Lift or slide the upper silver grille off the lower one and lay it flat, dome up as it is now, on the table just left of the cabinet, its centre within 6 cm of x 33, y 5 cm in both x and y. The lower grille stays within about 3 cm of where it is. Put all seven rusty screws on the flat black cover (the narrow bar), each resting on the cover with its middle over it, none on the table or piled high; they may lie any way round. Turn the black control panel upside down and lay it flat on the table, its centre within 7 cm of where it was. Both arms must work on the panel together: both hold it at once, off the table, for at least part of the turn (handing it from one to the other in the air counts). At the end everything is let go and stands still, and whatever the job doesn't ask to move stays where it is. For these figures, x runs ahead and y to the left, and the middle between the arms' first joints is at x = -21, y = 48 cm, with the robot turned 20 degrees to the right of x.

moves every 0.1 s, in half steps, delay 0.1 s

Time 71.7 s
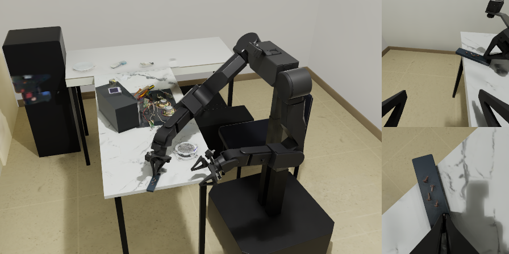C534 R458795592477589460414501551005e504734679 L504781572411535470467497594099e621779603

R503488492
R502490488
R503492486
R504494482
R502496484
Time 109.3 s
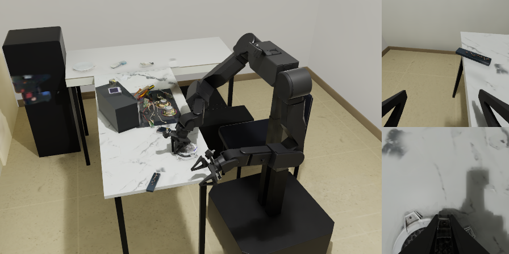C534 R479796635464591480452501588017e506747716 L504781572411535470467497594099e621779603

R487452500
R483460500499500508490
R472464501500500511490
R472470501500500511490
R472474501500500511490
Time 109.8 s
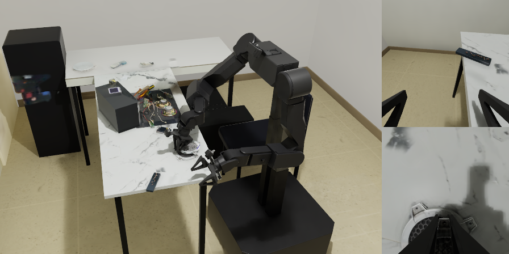C534 R482794635468593480453502588017e505746716 L504781572411535470467497594099e621779603

R472474501499498510490
R472474501499500510490
R475478504499502508490
R487488500500500506490
R496494501
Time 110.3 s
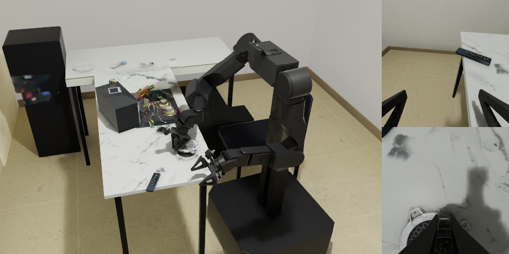C534 R479791635464591480453500588017e504745716 L504781572411535470467497594099e621779603

hold
hold
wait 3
R471500509
R443500518
R450502520
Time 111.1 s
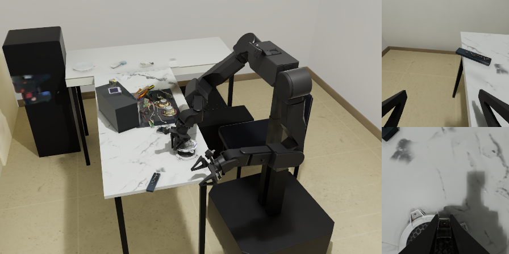C534 R477790635463590479450499587017e503744717 L504781572411535470467497594099e621779603

R439502527499508496490
R440504519498502495490
R422504529499508496490
R439502529501510496490
R442502526499508496490
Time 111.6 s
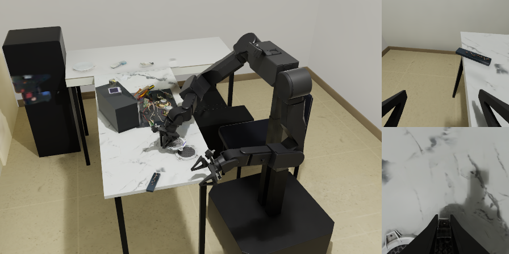C534 R463790640462590480451499587017e501740720 L504781572411535470467497594099e621779603

R440506519498502495490
R422504529499506496490
R441502530499510496490
R443502528499510496490
R441506521498504495490
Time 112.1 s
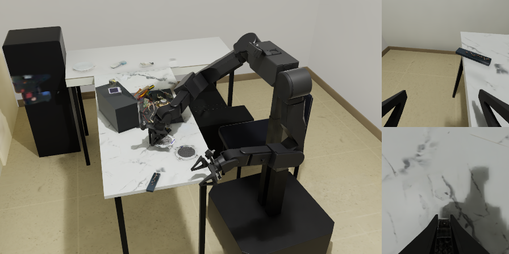C534 R450790644462590481450498587017e499736721 L504781572411535470467497594099e621779603

R422504527498506495490e492488493
R444498520498508495490e496494492
R449502518497510497490
R446506508
R428502512497504497490
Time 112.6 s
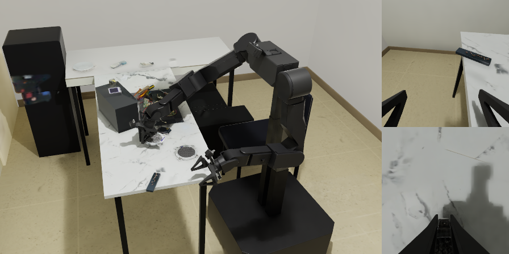C534 R436791650462591481451497587017e497733721 L504781572411535470467497594099e621779603

R452498504496506494490
R464508500494506494490
R471520492494502494490
R467520497496504492490
R470510496494504494490
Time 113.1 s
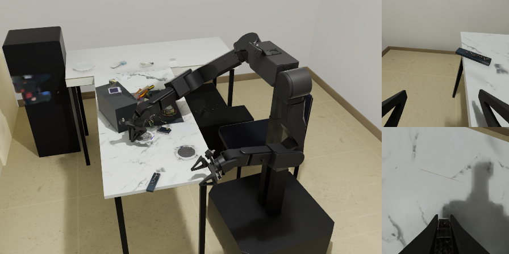C534 R422792655461590482451496587017e494728717 L504781572411535470467497594099e621779603

R477508494494504494490
R491510488494504494490
R502516482494504494490
R511518476493502495490
R512520472493500495490
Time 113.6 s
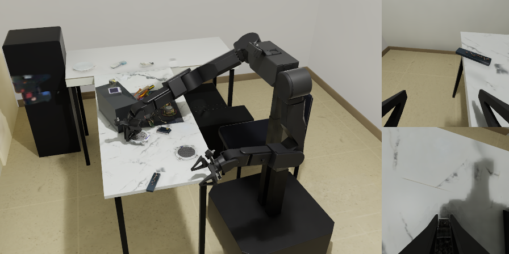C534 R417793658461591483453496588017e493725713 L504781572411535470467497594099e621779603

R514522473494500494490
R515522476494502494490
R515520476494500494490
R515522476494500494490
R516520478494502494490
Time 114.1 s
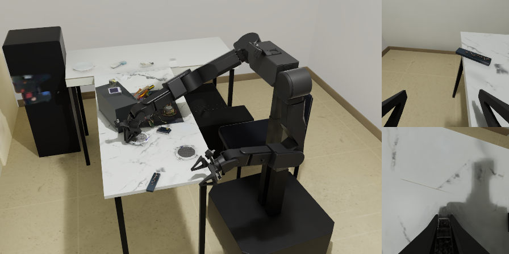C534 R416795657461590483452496588017e493726711 L504781572411535470467497594099e621779603

R518516474494500494490
R518512474494500494490
R517512476494500494490
R518512474494500494490
R515512476494500494490
R514510479495500496490
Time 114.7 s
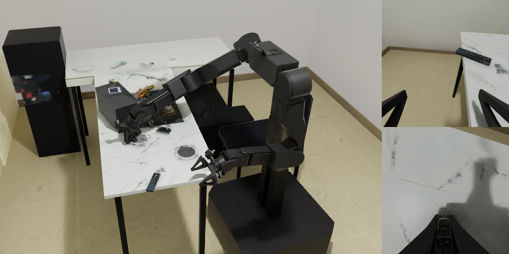C534 R417796656462591482453497588017e493726710 L504781572411535470467497594099e621779603

R508506490
R503504499
R502504501
R502504501
R502504501
R503504499
R502504501
R502504501
R502504501
hold
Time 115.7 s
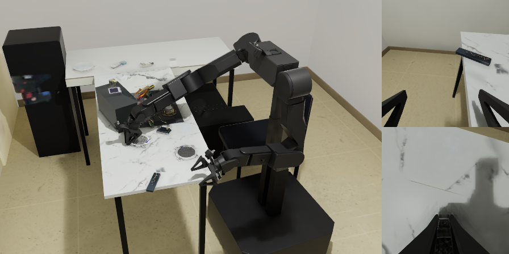C534 R417796654463591480453500588017e493726709 L504781572411535470467497594099e621779603

hold
hold
hold
R500500500500500500540
R500500500500500500540
R500500500500500500540
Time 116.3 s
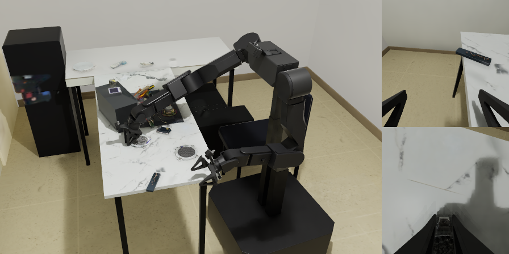C534 R418797654463591480453500588033e493726709 L504781572411535470467497594099e621779603

R500500500500500500540
R500500500500500500540
R500500500500500500529
R500500500500500500512
hold
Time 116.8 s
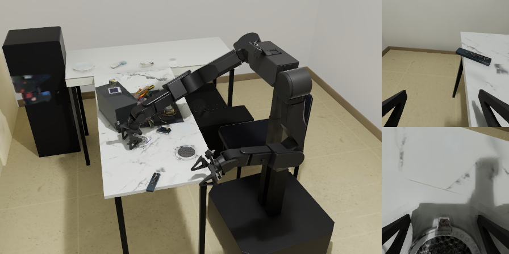C534 R418797654463591480453500588098e493726709 L504781572411535470467497594099e621779603

hold
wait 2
R502476501
R506452502501498498500
R523428513503484497500
R534420542510476497500
